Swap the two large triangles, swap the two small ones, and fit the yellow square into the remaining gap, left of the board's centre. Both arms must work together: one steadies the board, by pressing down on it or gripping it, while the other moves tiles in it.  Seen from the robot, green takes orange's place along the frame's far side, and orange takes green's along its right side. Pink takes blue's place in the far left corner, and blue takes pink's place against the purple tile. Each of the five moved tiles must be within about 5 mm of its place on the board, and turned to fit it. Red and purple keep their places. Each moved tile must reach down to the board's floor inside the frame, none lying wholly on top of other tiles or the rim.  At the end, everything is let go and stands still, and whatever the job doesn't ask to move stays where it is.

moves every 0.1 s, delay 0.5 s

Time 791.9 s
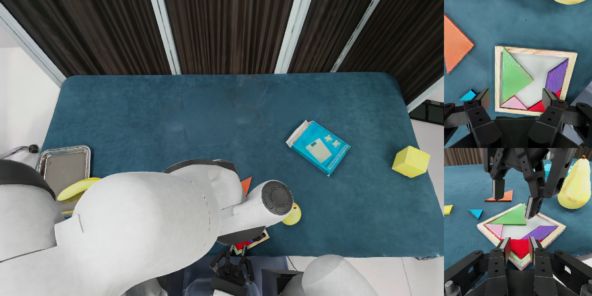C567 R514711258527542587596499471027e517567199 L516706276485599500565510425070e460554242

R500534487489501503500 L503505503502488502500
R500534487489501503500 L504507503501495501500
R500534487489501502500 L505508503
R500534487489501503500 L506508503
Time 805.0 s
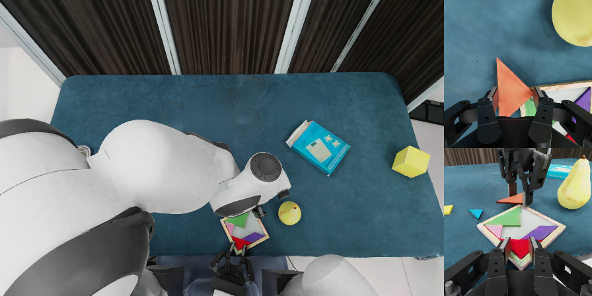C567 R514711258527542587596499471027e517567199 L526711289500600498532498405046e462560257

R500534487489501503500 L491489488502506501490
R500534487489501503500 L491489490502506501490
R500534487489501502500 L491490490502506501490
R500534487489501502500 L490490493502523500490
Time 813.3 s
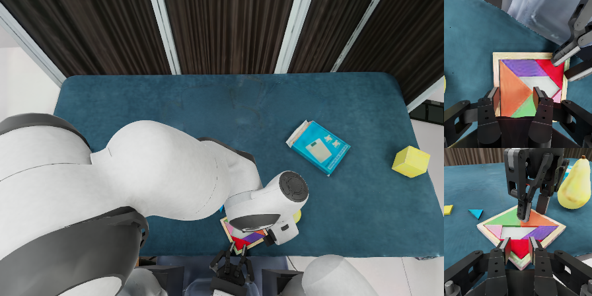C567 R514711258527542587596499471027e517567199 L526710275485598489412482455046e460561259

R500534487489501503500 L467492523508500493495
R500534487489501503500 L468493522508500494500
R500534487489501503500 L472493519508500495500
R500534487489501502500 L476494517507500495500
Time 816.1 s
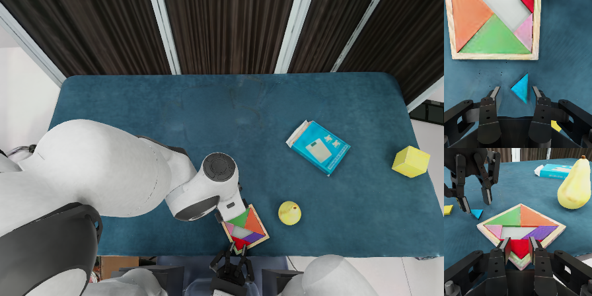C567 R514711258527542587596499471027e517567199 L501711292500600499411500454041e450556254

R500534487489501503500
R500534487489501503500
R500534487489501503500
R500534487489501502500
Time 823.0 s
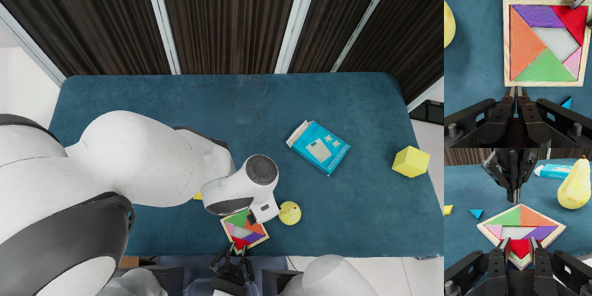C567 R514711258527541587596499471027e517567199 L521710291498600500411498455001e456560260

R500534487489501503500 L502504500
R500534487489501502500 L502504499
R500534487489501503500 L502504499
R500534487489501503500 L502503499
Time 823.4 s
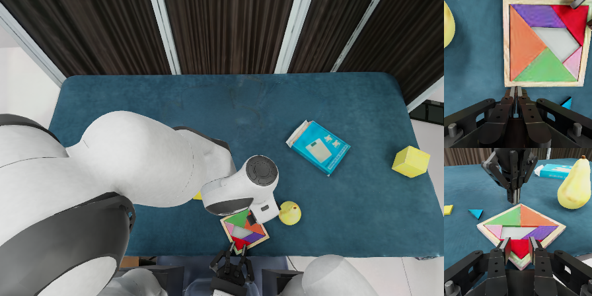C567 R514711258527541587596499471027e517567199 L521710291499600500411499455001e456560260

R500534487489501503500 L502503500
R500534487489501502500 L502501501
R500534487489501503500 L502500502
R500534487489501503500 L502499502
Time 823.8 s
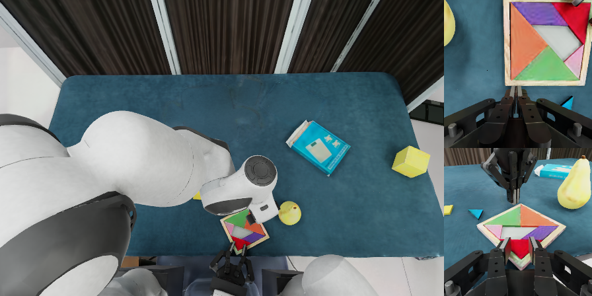C567 R514711258527541587596499471027e517567199 L521711291499600500411500455001e457560260

R500534487489501503500 L502499502
R500534487489501503500 L502499502
R500534487489501503500 L502499502
R500534487489501503500
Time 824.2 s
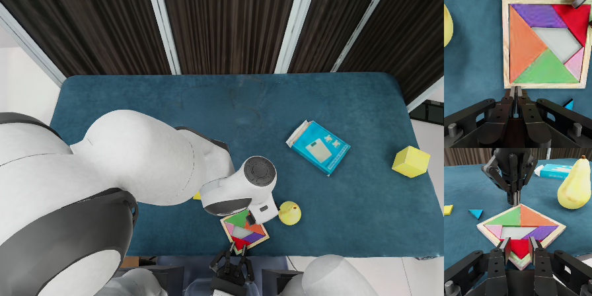C567 R514711258527541587596499471027e517567199 L521712291500600499411499455001e457560261

R500534487489501503500
R500534487489501503500
R500534487489501503500 L500501498
R500534487489501502500 L500501497
R500534487489501503500 L501500496
R500534487489501503500 L502500495
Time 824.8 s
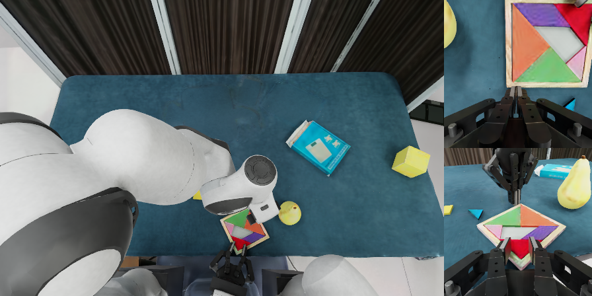C567 R514711258527541587596499471027e517567199 L522711291500600500411500455001e457561261

R500534487489501503500 L502499495
R500534487489501503500 L503499493
R500534487489501502500 L503499494
R500534487489501503500 L502499494
R500534487489501503500 L501499496
R500534487489501503500 L500499497
R500534487489501503500 L500499497
R500534487489501502500 L500499497
R500534487489501503500 L500499497
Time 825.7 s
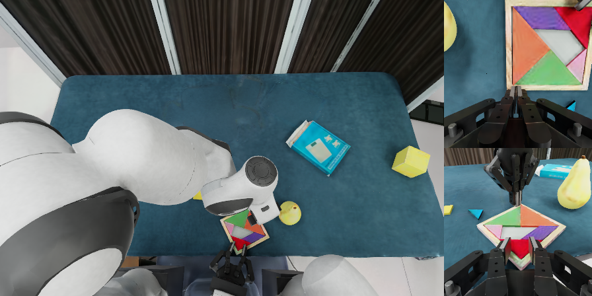C567 R514711258527541587596499471027e517567199 L522712290500600499411500455001e457561261

R500534487489501503500 L499500497
R500534487489501503500 L499500498
R500534487489501503500 L498500499
R500534487489501503500 L497500500
R500534487489501502500 L497500500
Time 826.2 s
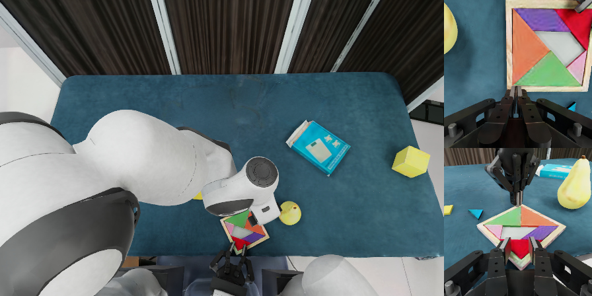C567 R514711258527541587596499471027e517567199 L523712290500600499411500455001e457561261

R500534487489501503500 L497500500
R500534487489501503500 L497500500
R500534487489501503500 L498500500
R500534487489501503500 L498500500
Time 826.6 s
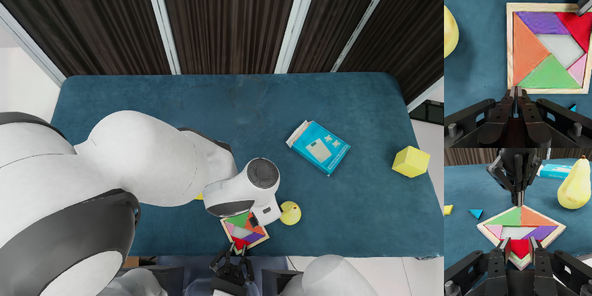C567 R514711258527541587596499471027e517567199 L523712289500600499411499455001e457560261

R500534487489501503500 L498499500
R500534487489501503500 L498499500
R500534487489501503500 L498499501
R500534487489501503500
R500534487489501502500
R500534487489501503500
R500534487489501503500
R500534487489501503500
R500534487489501503500
R500534487489501503500
R500534487489501503500
R500534487489501503500 L498495500
R500534487489501503500 L498491500
R500534487489501503500 L494490501
R500534487489501503500 L491488501
R500534487489501503500 L478489502
R500534487489501502500 L468491503
R500534487489501503500 L468492503
R500534487489501503500 L471494504501501498540
R500534487489501503500 L477495503501501497540
R500534487489501503500 L483496502501501497540
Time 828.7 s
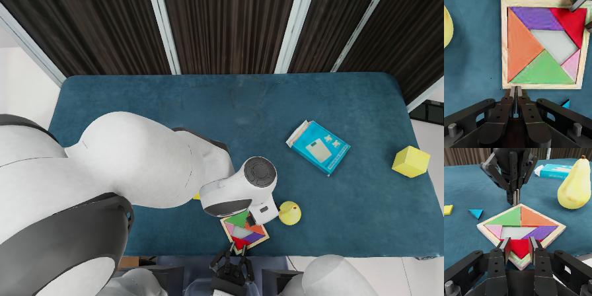C567 R514711258527541587596499471027e517567199 L519710290499600499411499454001e455559259

R500534487489501503500 L488496501501501497528
R500534487489501503500 L492496502501501497515
R500534487489501503500 L497496502501501496500
R500534487489501503500 L499497502501501496500
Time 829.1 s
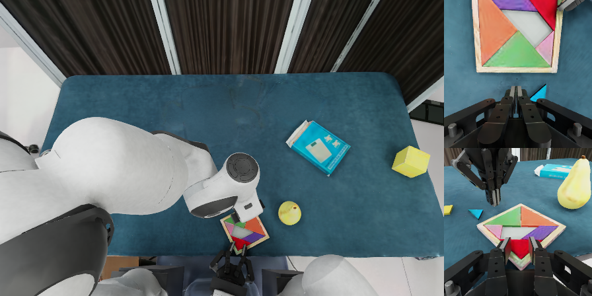C567 R514711258527541587596499471027e517567199 L507710291497600499412497453013e452556255

R500534487489501503500 L500498502501502496500
R500534487489501502500 L500499502501502497500
R500534487489501503500 L500499503502502497500
R500534487489501502500 L502498503502501497500
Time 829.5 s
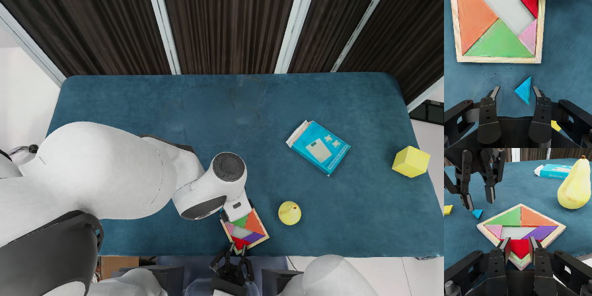C567 R514711258527541587596499471027e517567199 L501710292497600498412496453041e450555253

R500534487489501503500 L504499504502502497500
R500534487489501503500 L505499504502502497500
R500534487489501503500 L506499505502502497500
R500534487489501503500 L507499504502502497500
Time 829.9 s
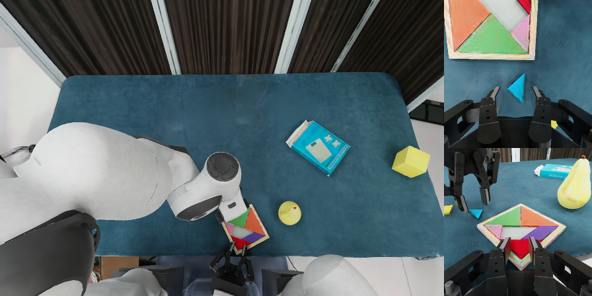C567 R514711258527541587596499471027e517567199 L499710291497600498412496453041e450555253

R500534487489501502500 L508499504502502497500
R500534487489501503500 L509498503502502497500
R500534487489501503500 L509498502502502497500
R500534487489501503500 L508499501501502498500
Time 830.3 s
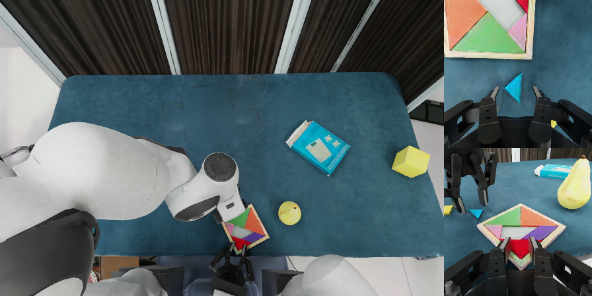C567 R514711258527541587596499471027e517567199 L498711291497600498412497452041e450555253

R500534487489501503500 L505500500
R500534487489501503500 L503500500
R500534487489501503500
R500534487489501502500
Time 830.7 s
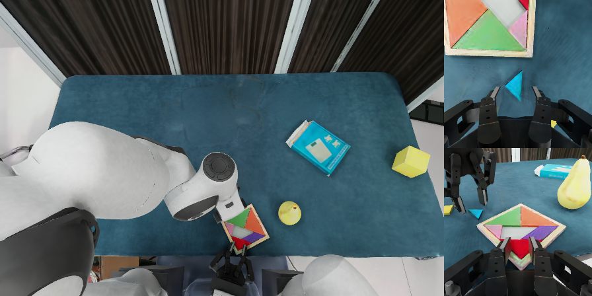C567 R514711258527541587596499471027e517567199 L499711292499600499412498453041e450555253

R500534487489501503500
R500534487489501503500
R500534487489501503500 L498503501500501500500
R500534487489501503500 L497505501500502500500
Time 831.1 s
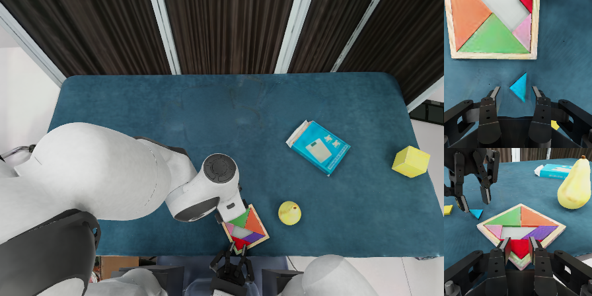C567 R514711258527541587596499471027e517567199 L500710292500600500411500454041e450555253

R500534487489501503500 L497505501
R500534487489501502500 L499507499
R500534487489501502500 L501509497
R500534487489501502500 L503510495
R500534487489501503500 L504510494498498499500
R500534487489501503500 L505510494498498499500
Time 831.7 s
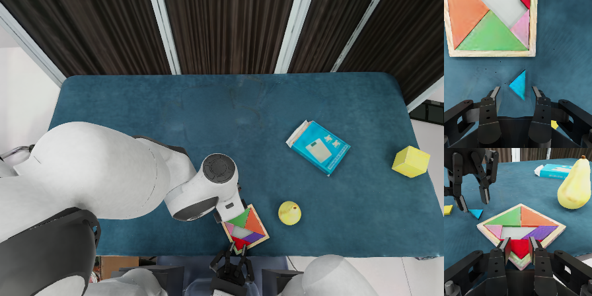C567 R514711258527541587596499471027e517567199 L499711293499600501410500456041e450555253

R500534487489501503500 L505509495498497499500
R500534487489501502500 L505508496498497499500
R500534487489501503500 L505507497498497499500
R500534487489501503500 L505506497498497499500
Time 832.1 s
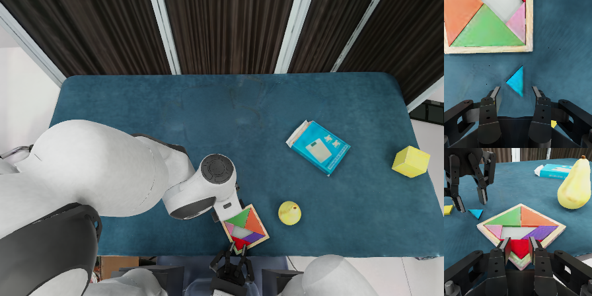C567 R514711258527541587596499471027e517567199 L498711293499600502409500457041e450556254

R500534487489501503500 L505505498498497499500
R500534487489501503500 L505505498498497499500
R500534487489501503500 L505505498498498499500
R500534487489501503500 L504504499
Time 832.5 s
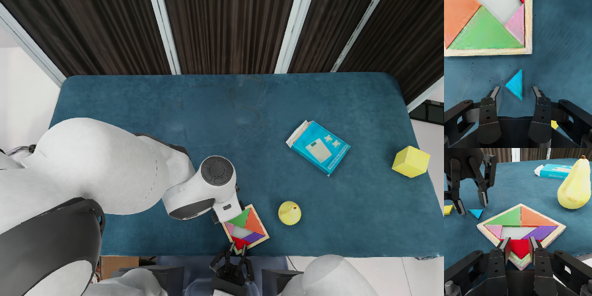C567 R514711258527541587596499471027e517567199 L498712293499600502409500458041e450556255

R500534487489501503500 L503502501
R500534487489501503500 L502501502
R500534487489501503500 L501499502
R500534487489501503500 L499499502
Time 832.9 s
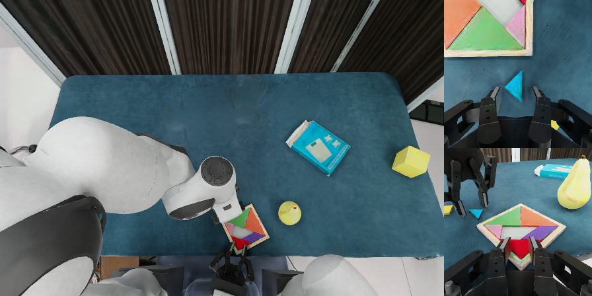C567 R514711258527541587596499471027e517567199 L498713292499600501410500456041e450557256

R500534487489501503500 L498499501
R500534487489501502500 L498499500
R500534487489501503500 L498499500
R500534487489501503500 L498499500
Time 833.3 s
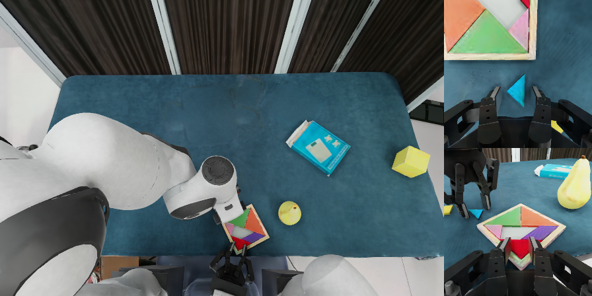C567 R514711258527541587596499471027e517567199 L500714292500600499411500455041e450557257

R500534487489501503500 L498499500
R500534487489501503500
R500534487489501503500
R500534487489501503500
R500534487489501503500
R500534487489501503500
R500534487489501503500
R500534487489501503500 L498499500
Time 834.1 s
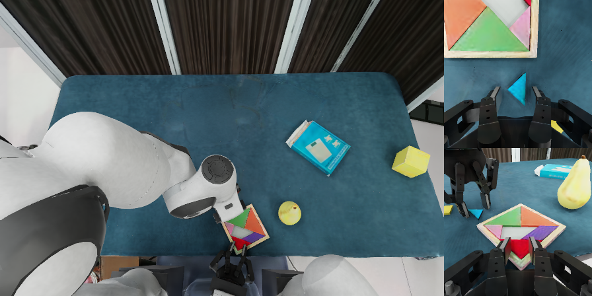C567 R514711258527541587596499470027e517567199 L499714292500600500411500455041e450557258

R500534487489501503500 L498499500
R500534487489501503500
R500534487489501503500 L498499500500500501460
R500534487489501503500 L499499500500500500460
R500534487489501503500 L499499500500500500460
R500534487489501503500 L499499500500500500474
R500534487489501503500 L499500500500500500478
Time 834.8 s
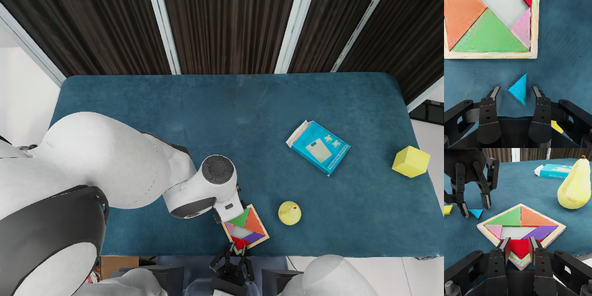C567 R514711258527541587596499470027e517567199 L499714292500600499411500455041e450557258

R500534487489501502500 L499500499500500500478
R500534487489501503500 L499500499500500500478
R500534487489501503500
R500534487489501503500
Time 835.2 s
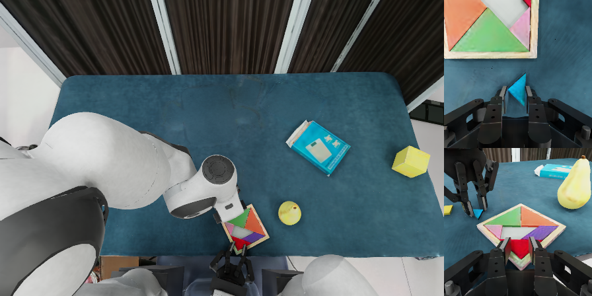C567 R514711258527541587596499470027e517567199 L499714292500600500411500455022e450557257

R500534487489501503500
R500534487489501503500
R500534487489501503500
R500534487489501503500 L499488499
R500534487489501503500 L499476499
R500534487489501503500 L499472500
R500534487489501503500 L496471503503501502490
R500534487489501502500 L497479500503499504490
R500534487489501503500 L501487495503497505490
R500534487489501503500 L512493482501493508490
R500534487489501503500 L522497472499488510490
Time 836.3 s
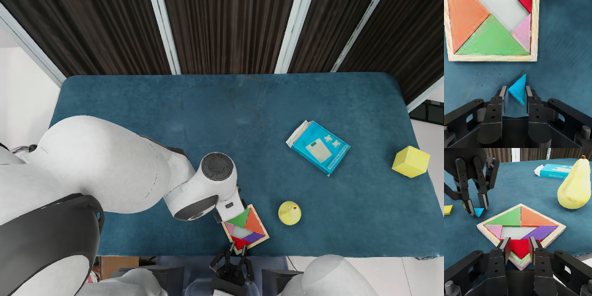C567 R514711258527541587596499470027e517567199 L501710291502600496411500455022e450556253

R500534487489501503500 L523498476499490509490
R500534487489501503500 L530496475500489510490
R500534487489501503500 L533496475499487510490
R500534487489501503500 L531497478498488509490
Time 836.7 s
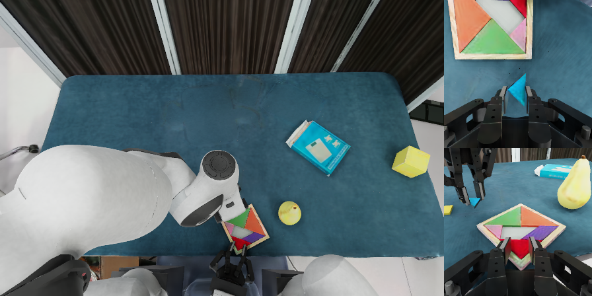C567 R514711258527541587596499470027e517567199 L499706290497600498412497453022e451553244

R500534487489501503500 L533499477497488508490
R500534487489501503500 L532501478496489507490
R500534487489501503500 L531503480496490506490
R500534487489501503500 L529504482496491505490
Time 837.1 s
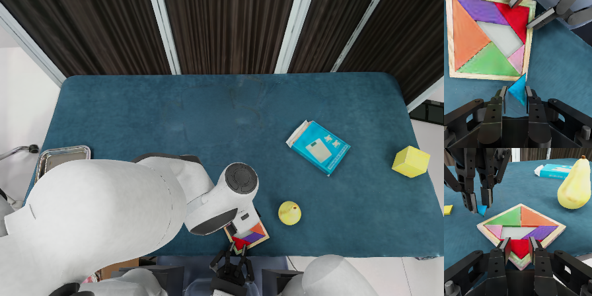C567 R514711258527541587596499470027e517567199 L503705281486599496419486444022e453553242

R500534487489501503500 L526504485496492504490
R500534487489501503500 L523504488496493503490
R500534487489501503500 L521504492497494502490
R500534487489501502500 L518504496504473504490
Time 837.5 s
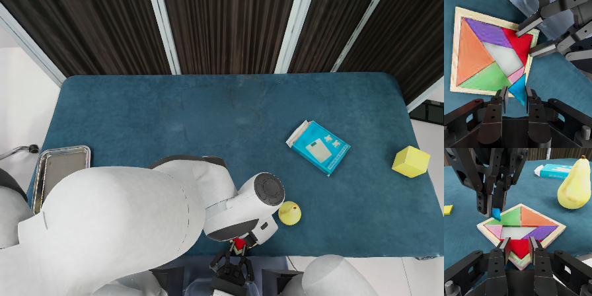C567 R514711258527541587596499470027e517567199 L509704274478597493426478436022e455553243

R500534487489501503500 L515504498510452506490
R500534487489501503500 L513503500515436508490
R500534487489501503500 L512503500517429509490
R500534487489501503500 L513502500518426509490
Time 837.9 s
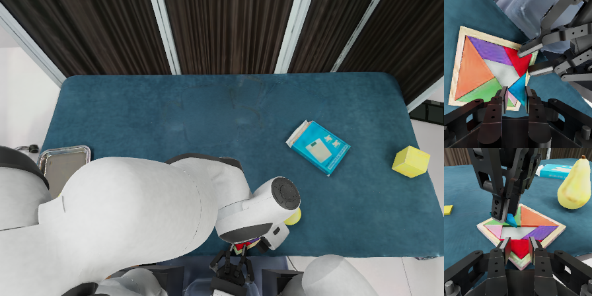C567 R514711258527541587596499470027e517567199 L512704269474596489431474433022e457555246

R500534487489501503500 L513501500519425509490
R500534487489501503500 L512504500513446506490
R500534487489501503500 L511506501507468503490
R500534487489501503500 L511509501503485501490
